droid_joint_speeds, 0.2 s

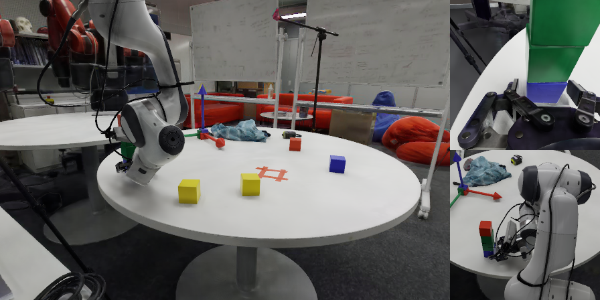R joints -20 36 17 -131 90 128 15, 498 167 20, 23 86 -46, 97 -26 0, 78. Camera 25 -567 324, 77 57 -28, 59 -81 1

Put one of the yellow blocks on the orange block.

[-0.13, -0.14, -0.05, -0.10, -0.15, -0.12, 0.07, 0.01]
